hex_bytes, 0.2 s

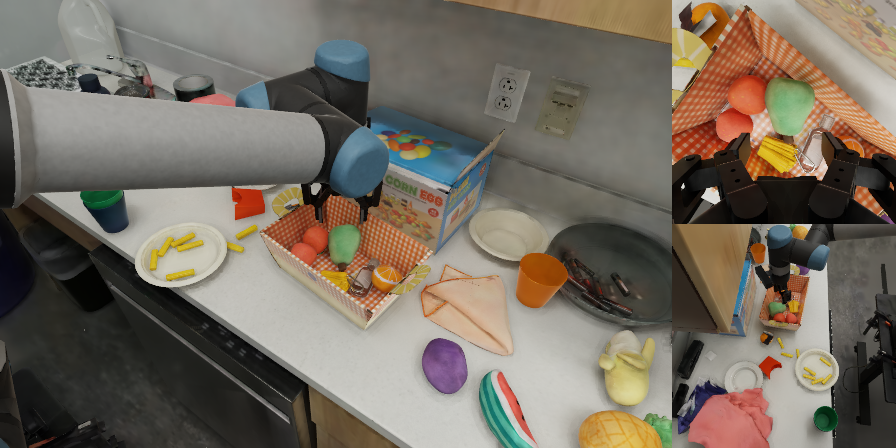R 10 537 607, 0 100 1, 100 0 -5, 64. Camera 672, 0 68 74, 100 0 0

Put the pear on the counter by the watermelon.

7F480A8887FF8008083FF
